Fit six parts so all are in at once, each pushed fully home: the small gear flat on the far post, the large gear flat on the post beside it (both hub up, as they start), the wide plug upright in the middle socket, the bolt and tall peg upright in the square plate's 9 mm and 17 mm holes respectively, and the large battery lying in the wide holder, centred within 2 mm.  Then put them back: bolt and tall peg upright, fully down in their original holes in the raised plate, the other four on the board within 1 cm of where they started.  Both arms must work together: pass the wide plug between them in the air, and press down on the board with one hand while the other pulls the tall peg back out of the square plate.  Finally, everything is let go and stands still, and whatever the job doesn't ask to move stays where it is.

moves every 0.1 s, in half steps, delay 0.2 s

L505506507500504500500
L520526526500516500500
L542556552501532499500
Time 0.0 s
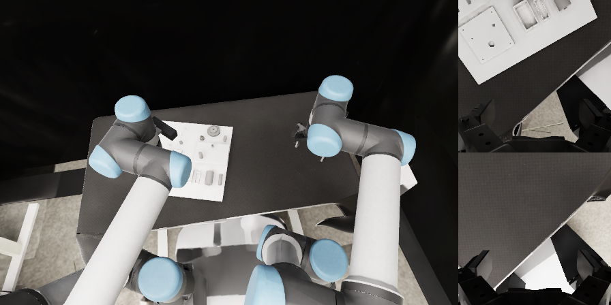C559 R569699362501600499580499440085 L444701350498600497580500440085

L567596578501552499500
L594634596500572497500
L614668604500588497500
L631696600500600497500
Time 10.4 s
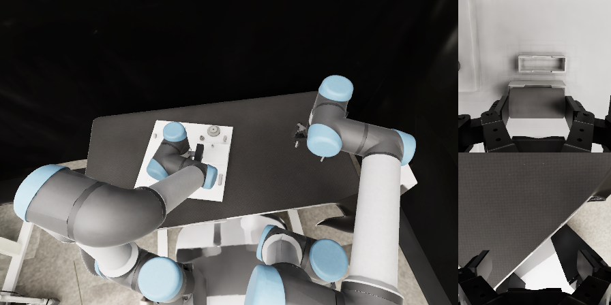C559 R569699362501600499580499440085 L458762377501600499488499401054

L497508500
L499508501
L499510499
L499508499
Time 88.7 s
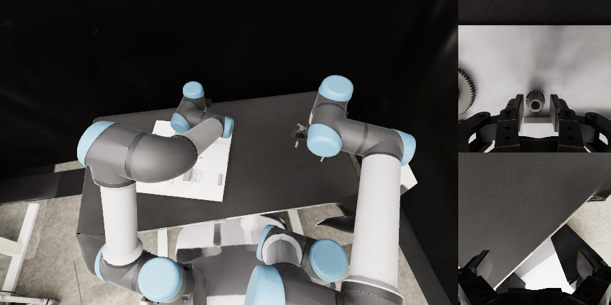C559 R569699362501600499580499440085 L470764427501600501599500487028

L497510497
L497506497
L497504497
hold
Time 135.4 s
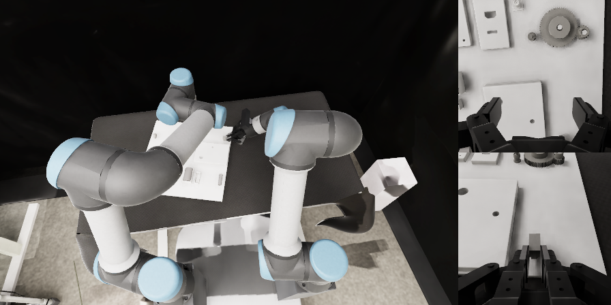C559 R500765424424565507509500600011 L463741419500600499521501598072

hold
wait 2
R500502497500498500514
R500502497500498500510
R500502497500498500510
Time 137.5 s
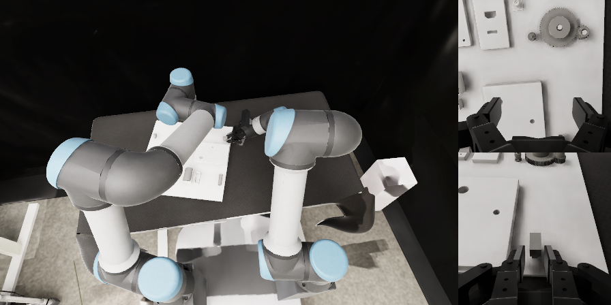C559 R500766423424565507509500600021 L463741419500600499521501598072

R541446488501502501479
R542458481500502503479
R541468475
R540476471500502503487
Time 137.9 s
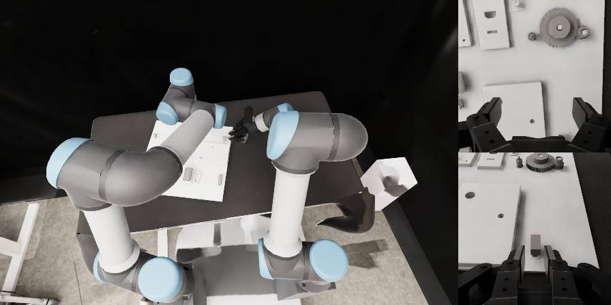C559 R504760423424565507509500600017 L463741419500600499521501598072

R540480468
R538484467
R533486470
R532488467
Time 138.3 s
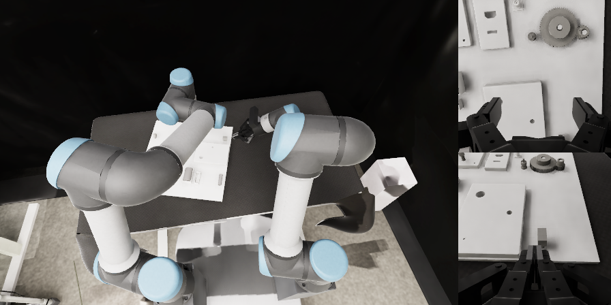C559 R508757420423564507509500600001 L463741419500600499521501598072

R531490466501502501499
R531492463
R532494462
R525494469
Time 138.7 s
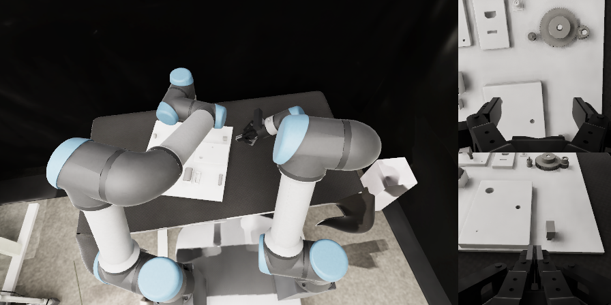C559 R512756417423564508510500600001 L463741419500600499521501598072

R527496468
R525496466500502503499
R527496465
R528496463
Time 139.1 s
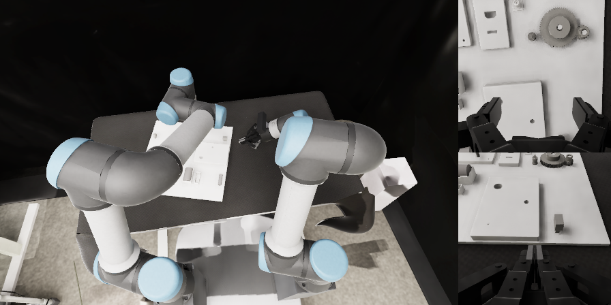C559 R515756412423563508510499599001 L463741419500600499521501598072

R524496468
R523496469
R521496471
R520498472
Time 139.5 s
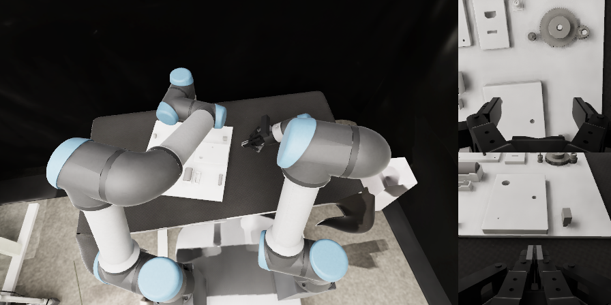C559 R518756409423563509511500599001 L463741419500600499521501598072

R519498474
R517498475
R516498477
R515498478
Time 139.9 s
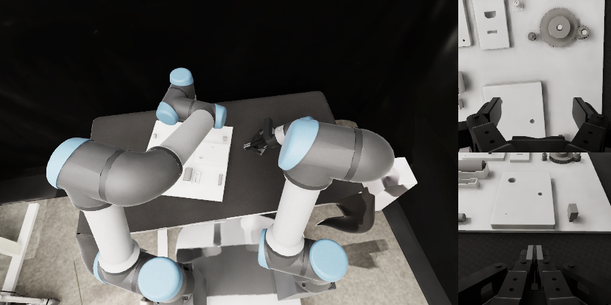C559 R520756405422562509511500599001 L463741419500600499521501598072

R515498481501502501499
R513498482
R512498484
R511498485
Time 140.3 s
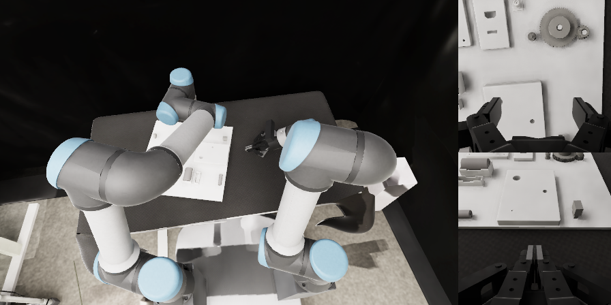C559 R522756402422562509511500599001 L463741419500600499521501598072

R509498487
R508498488
R507498490
R507498490
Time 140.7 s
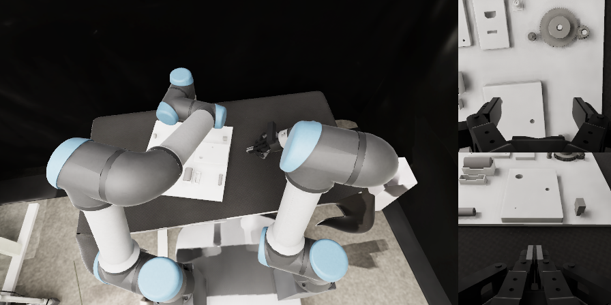C559 R523757401422562510512499599001 L463741419500600499521501598072

R505498491
R505498491
R505498491
R505498491
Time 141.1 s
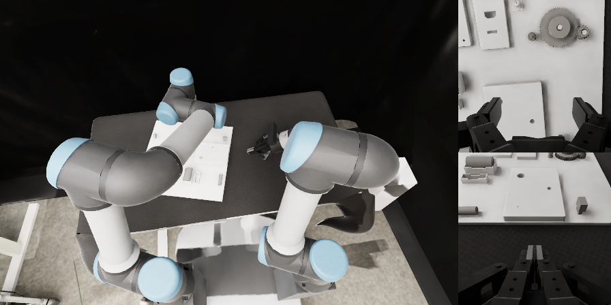C559 R524757400422562510512499599001 L463741419500600499521501598072

R507498490
R508498491
R508498491
R508498491
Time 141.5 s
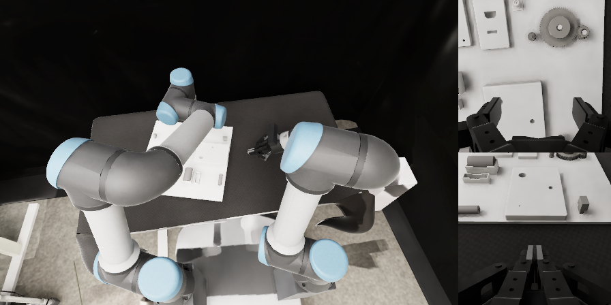C559 R524757399422562510512499599001 L463741419500600499521501598072

R505498491
R504498493
R504498496
R503498497
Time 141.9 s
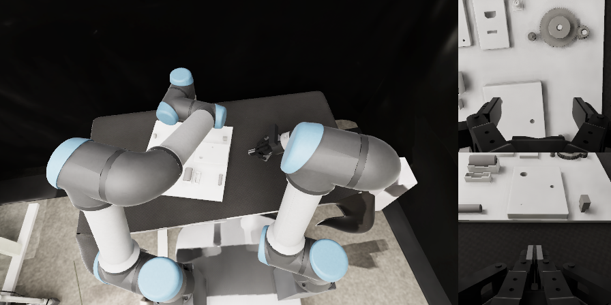C559 R525757398422562510512499599001 L463741419500600499521501598072

R503498497
R503498497
hold
hold
hold
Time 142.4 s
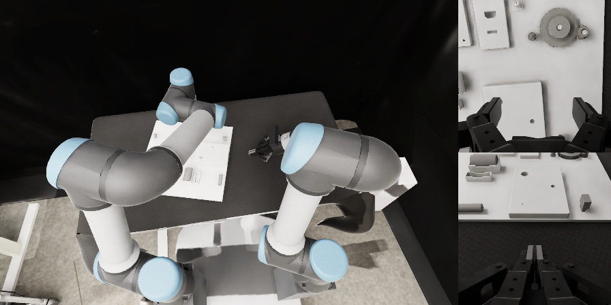C559 R525757398422562510512499599001 L463741419500600499521501598072

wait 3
L499506489
L497520462501498501500
L493540421503494500500
L487562375503492500500
L479580332501490501500
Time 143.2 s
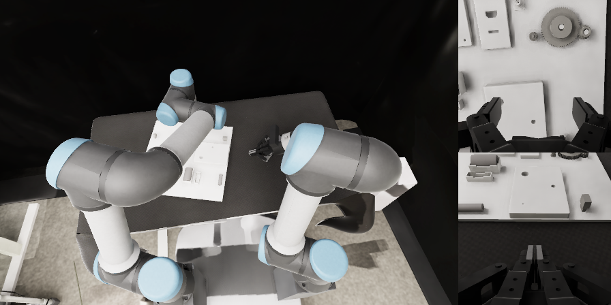C559 R526756397422562510512499599001 L463742417500600499521501598072

L471592303501488501500
L465594295501488501500
L463586306501488501500
L467568346500490500500
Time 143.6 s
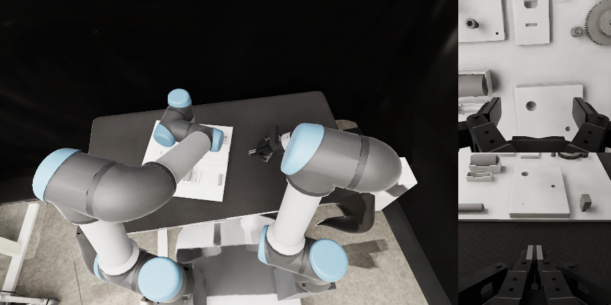C559 R526756397422562510512499599001 L462749403501600500518500598072

L475546394500494500500
L484528437
L491514465
L496506483
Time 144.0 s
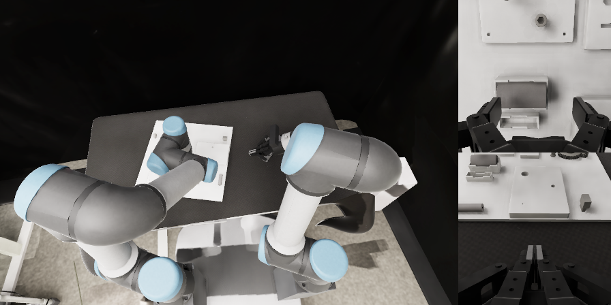C559 R526756398422562510512499599001 L457759381500600500513500599072

L498502490
L500502494
hold
hold
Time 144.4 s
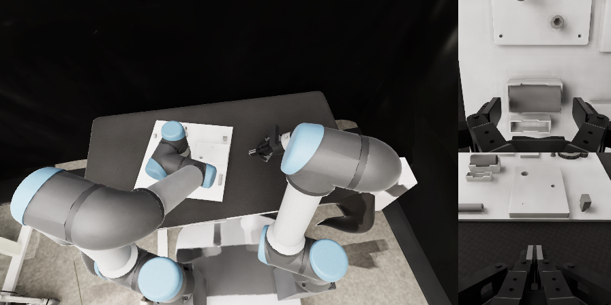C559 R526757398422562510512499599001 L457760378500600500512500599072

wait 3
L499506501
L499520501
L500526500
L500526500
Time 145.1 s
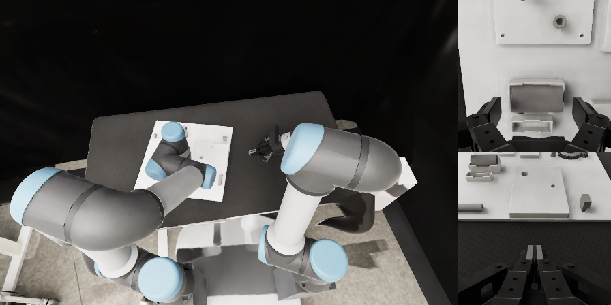C559 R525757398422562510512499599001 L457761377500600500512500599072

L499520499
L499514499
L499508499
L499506499
